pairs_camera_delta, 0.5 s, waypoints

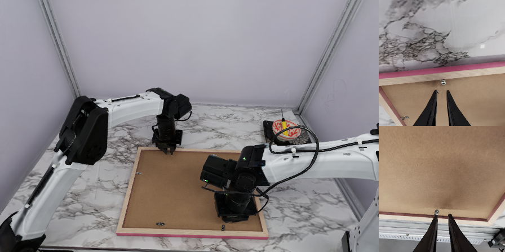R 115 268 608, -7 76 65, 99 0 10, 20. L -77 97 803, 0 72 70, 100 5 -6, 18. Camera 640, 4 -76 -65

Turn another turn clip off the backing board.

R: position x=-12 y=+3 z=-8 rotation rx=+1.0 ry=+2.5 rz=+4.4 | L: position x=+3 y=-11 z=+1 rotation rx=+0.4 ry=-2.4 rz=-3.1 grip=+1
